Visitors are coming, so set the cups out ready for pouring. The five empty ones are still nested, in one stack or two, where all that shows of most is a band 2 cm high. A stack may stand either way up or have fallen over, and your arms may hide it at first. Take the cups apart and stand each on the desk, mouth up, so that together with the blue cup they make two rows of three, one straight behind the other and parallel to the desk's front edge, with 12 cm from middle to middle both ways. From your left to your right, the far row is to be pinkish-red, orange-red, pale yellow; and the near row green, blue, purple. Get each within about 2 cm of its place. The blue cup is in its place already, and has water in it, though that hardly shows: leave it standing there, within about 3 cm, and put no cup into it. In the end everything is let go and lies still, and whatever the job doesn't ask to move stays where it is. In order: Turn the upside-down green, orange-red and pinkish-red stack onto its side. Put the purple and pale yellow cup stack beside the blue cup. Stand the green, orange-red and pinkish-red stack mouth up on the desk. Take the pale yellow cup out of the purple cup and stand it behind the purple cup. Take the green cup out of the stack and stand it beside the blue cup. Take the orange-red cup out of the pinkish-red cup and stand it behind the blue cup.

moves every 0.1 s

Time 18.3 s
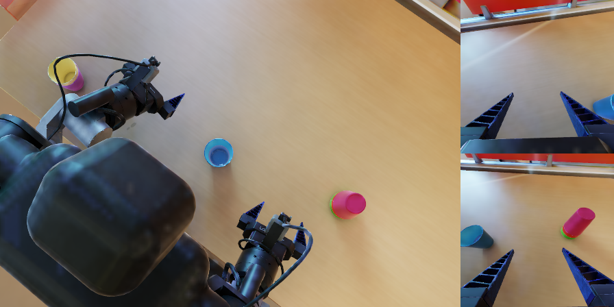C581 R537782258539560570588498452104e480716155 L468783343560560554566501425103e382738258

R503502500 L494500501
R507504499502500499500 L488501501
R513508498503500498500 L476502502501499500500
R516511497503501498500 L468502503501498500500e466479504
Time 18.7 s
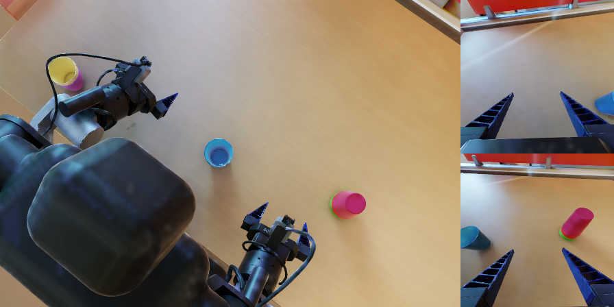C581 R541784257540557572588499452104e482716154 L461783344560559554567500426103e377734258

R519512497504501498500 L463503503e464476505
R520514497504501498500 L464501502500499501500
R522515496504501497500 L463501502
R522514497504501497500 L463500502500498501500
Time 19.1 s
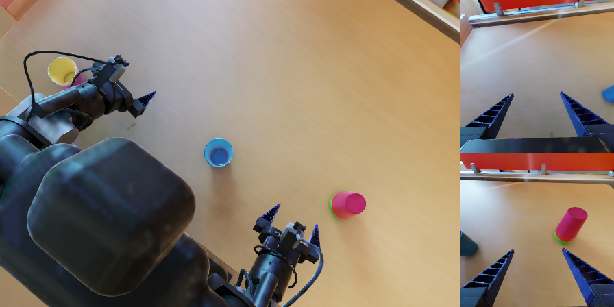C581 R549789256543550575587499450104e488719154 L447783345559559556569500427103e364724259

R522514496504501497500 L462501501499497501500
R521514497505501497500 L463500501499497501500
R520514496504500498500 L463499501499497502500
R519513497503500498500 L463498501499497502500
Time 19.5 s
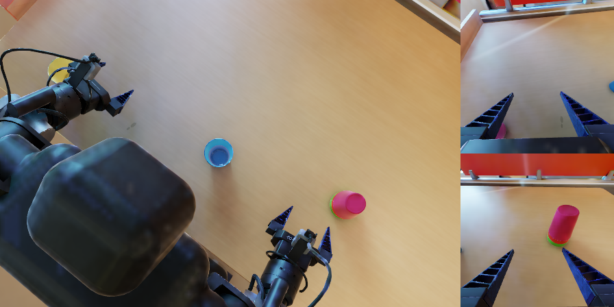C581 R557794255546544577586499450104e494721156 L432783346556560557572500430103e355713259

R518512498503501498500 L463498500499497501500
R516512498504501498500 L462498500499498502500
R515510497503500498500 L462499500498498502500
R514510497503500499500 L463499500498497502500
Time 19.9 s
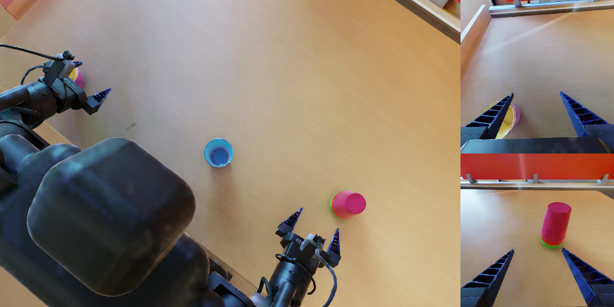C581 R564798254548538579586500449104e500724158 L418781346553562558574500433103e349700261

R512509499503500499500 L463500499499497502500
R511509499502501499500 L465500499499497502500
R510507499502501499500 L468503499498497502500
R509506499502500499500 L472504500498498502500
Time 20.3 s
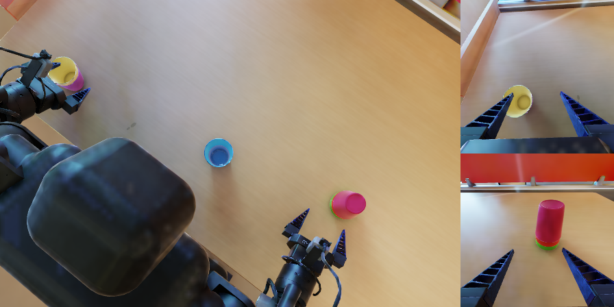C581 R568801254549534580585500448104e503726160 L405782346550564559577500436103e345689265

R508506499502500499500 L475505499
R508506499 L478506499499499501500
R507505499501500499500 L481508498498498501500
R507504499502500498500 L484508498
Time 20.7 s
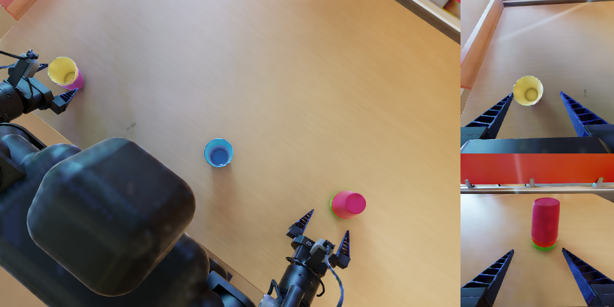C581 R572803253550532581585500448104e506728162 L397784346548565559578500437103e344684269

R507505499 L487507498
R506505500 L488507498499499501500
R506503500501500499500 L490507498
R505503500 L492507499
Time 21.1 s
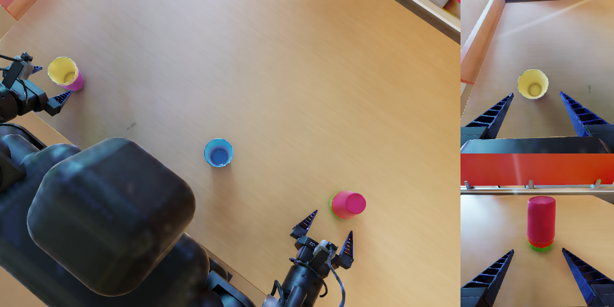C581 R574804253550530581585499448104e508729163 L392786345547566559578500438103e343683271

R503503500 L496505500
R502502500501500500500 L497503500499499500500
R503502500 L497503500
R503502500 L496504500
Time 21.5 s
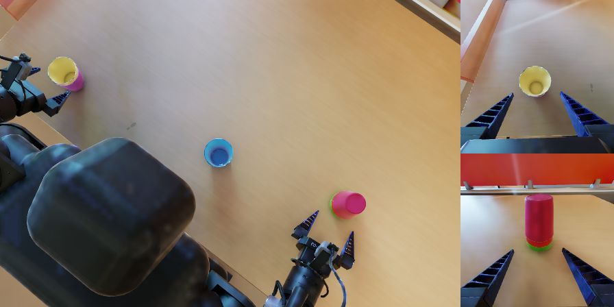C581 R575805253550529581585500447104e509730165 L390788345546567559579500439103e343683273

R502501500501500499500 L498504500
R503502500 L498504500
R503503500 L498504500
R502501501 L498503500
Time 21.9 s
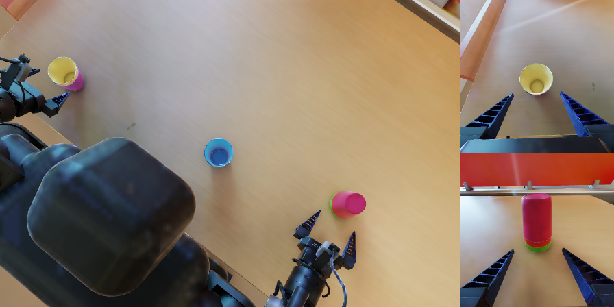C581 R576806252551528581585500447104e510730166 L389790345546567559579500439103e343684273

hold
hold
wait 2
R503503505 L503504503
R506505510 L505508507
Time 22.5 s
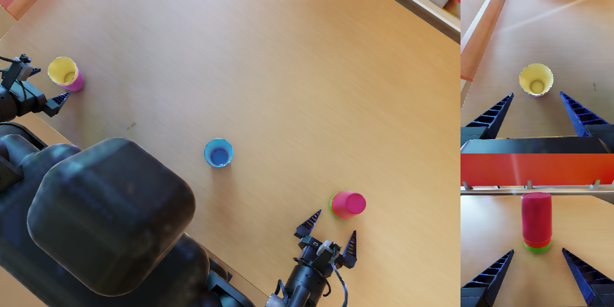C581 R577807254551528582585499447104e511731167 L390791346546567559579500438103e344686274

R510509517 L508514512
R513513522 L510519515
R512511522 L511518515
R511509519 L510516513
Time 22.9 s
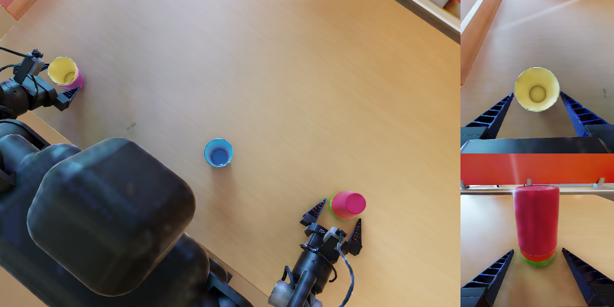C581 R582811262551528582585500447104e515735174 L394798352546567559579500438103e345694277

R506506510 L505509507
R503503506501500500484 L503505503500500501485
R502503505501500500484 L502505503500500501485
R501502505500500500464 L502502503500499500465
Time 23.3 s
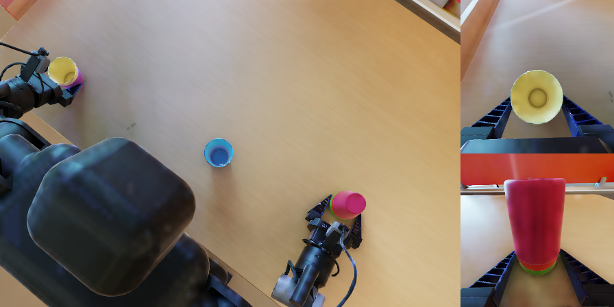C581 R584812264551527582585500447083e517737178 L396800354546567559579500438083e346697278

R500501502500500500472 L501501501500499500471
R500500500500500501484 L501499500500500500485
R500499500499500501488 L500499500500500500490
R500498500498500501488 L500496500500500500490
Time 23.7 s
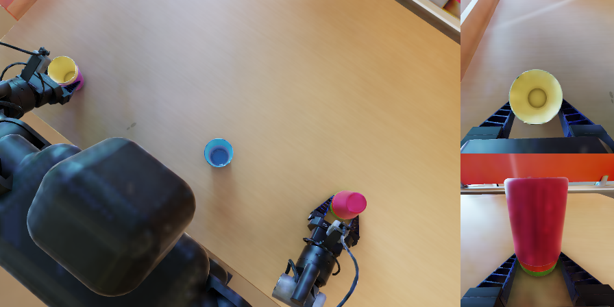C581 R584812265550529582585500448074e518736177 L396800354545567559579500439072e346698277

R500497500497500502488 L500494500500500500491
R500492500492501505490 L500488500
R500488499488501507490 L500482500
R499487500491500506490 L500484500
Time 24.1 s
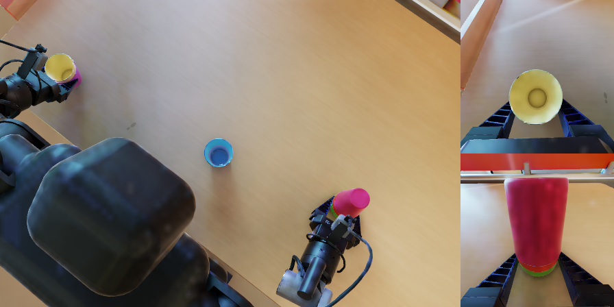C581 R584810264548543576585500447074e518733172 L396795354545567559579500439072e345694276

R500489502495499504490 L500489500
R500495501497500502490 L500495500
R499498501 L500498500
hold
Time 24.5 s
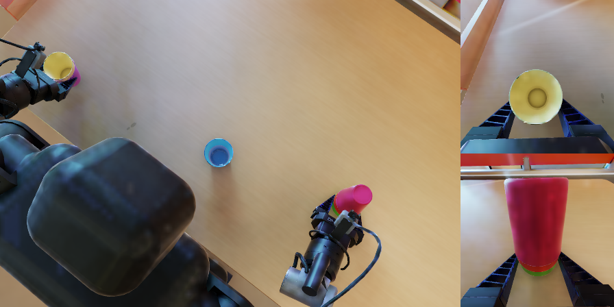C581 R584808265546547575585500447074e519731170 L396793354545567559579500439072e345693276

hold
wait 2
R500499497497500501490 L505499499500501500490
R499498495494500503490 L511499497500502500490
R498495493490499506490 L523498494500505499490
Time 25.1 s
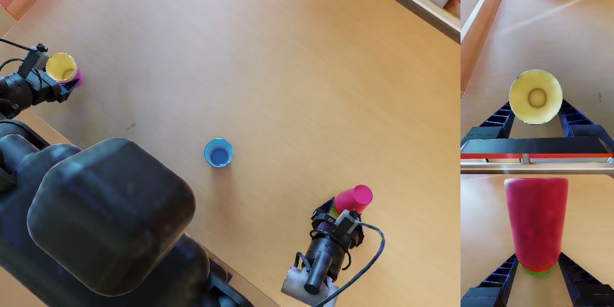C581 R583808263545554571585500447074e522729168 L399793353547567557577500437071e345694275

R497494491486498509490 L533497493501506499490
R496493493485494509490 L536497491501507499490
R496493495486491508490 L536496491500507499490
R497495495487488506490 L536497489500508499490
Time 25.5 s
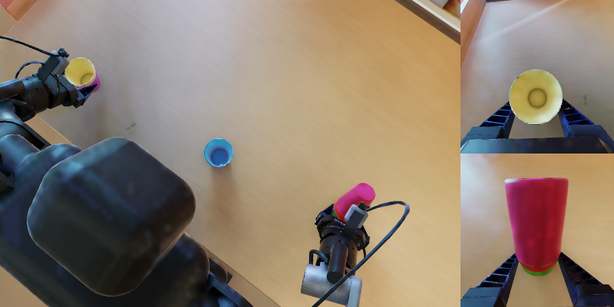C581 R582806259530574561589501455074e537717167 L412792349552567552571500429071e346698274

R497497495487485505490 L537497489501508499490
R498497494487485504490 L536497488500507499490
R500497493487486503490 L537496489500507499490
R500498493487485503490 L537497490501508499490
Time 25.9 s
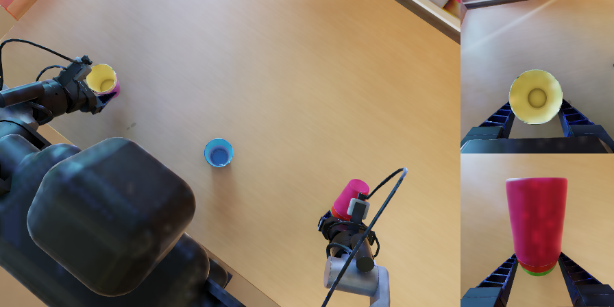C581 R580805256512586550597501476074e553704173 L427791344558567547562500422071e348704273

R501497494488485502490 L537497490501508499490
R502497494487486501490 L536497489500507499490
R501498494487486501490 L537496490500507499490
R502497496488486500490 L537496491500507499490
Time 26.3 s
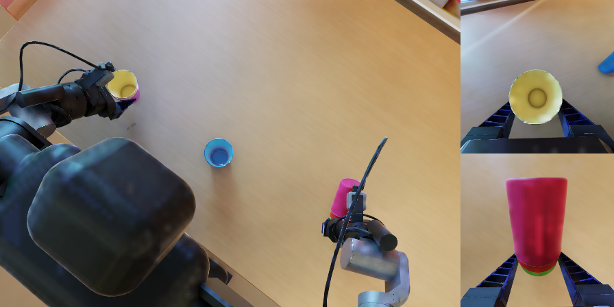C581 R579805253500594534600500498074e559700181 L441790339563567540554500416071e352711275

R501498495487486499490 L538496491500507499490
R500499496487486499490 L538496492501508499490
R500499497488486498490 L538495492501508498490
R500500497488486497490 L537496492500507499490
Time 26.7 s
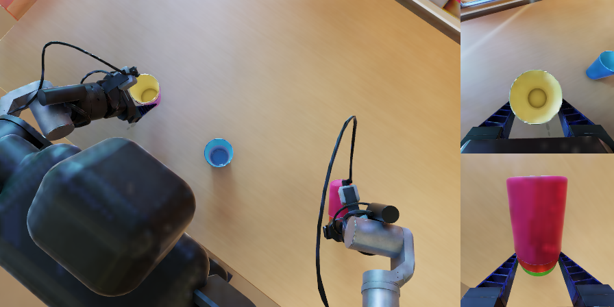C581 R579804250497599515598500519074e562701190 L455789336567566533545500410071e357719280

R500501496487486497490 L537496492500507499490
R500501496486488496490 L538495492500507499490
R501501497485489495490 L537496492501507499490
R500501498484493494490 L538496492501507498490
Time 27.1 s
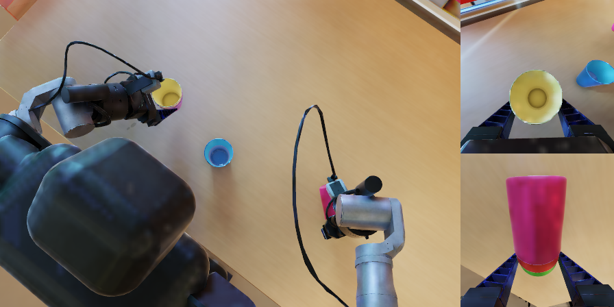C581 R579805248503600493593500536074e562705200 L470787333570566527535500406071e364727285

R501501498483497493490 L537498492500507499490
R501501500485499494490 L536497492500507500490
R502500500487500494490 L537497491500507499490
R502499500491500496490 L537497490500507499490
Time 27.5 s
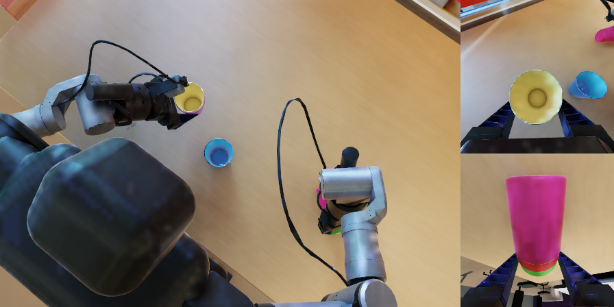C581 R579805248511596473593500538074e561710213 L484787329573565520526500403071e373733291

R501500500495500498490 L536498489500508500490
R502500499498500499523 L536497488501508499490
R501500499499500499523 L535498487500508499490
R501499500500500499516 L534499485500508500490
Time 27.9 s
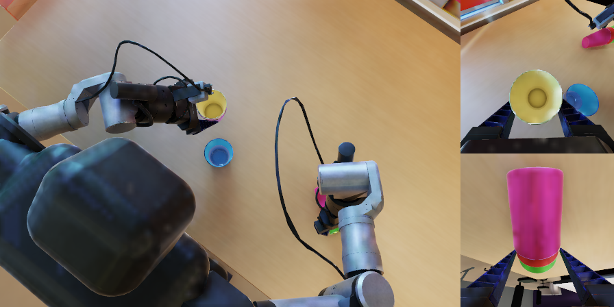C581 R579806248512595470593500538094e560710215 L498786324575565511515500401071e384738297

L534499485500508500490
R500493503501503501505 L533500481500509500490
R499487505503505501500 L531501480500509500490
R498483510507509502505 L529501476500509500490
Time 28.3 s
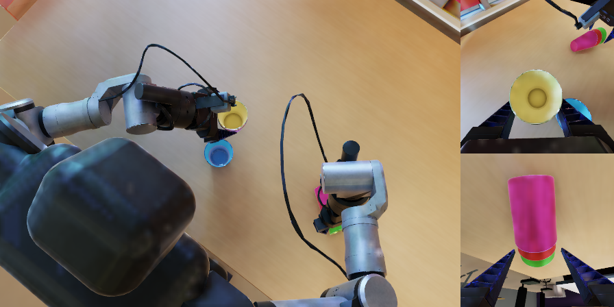C581 R578802249509596473595500533100e561709214 L511786316576565502503500400071e395741301

R495482512510512503500 L527502475500509500490
R496482512511514502500 L524503472500510500490
R495482513511514502500e507486484 L522504470500510500490
R494483513511513502500e506486483 L518506468500510500490
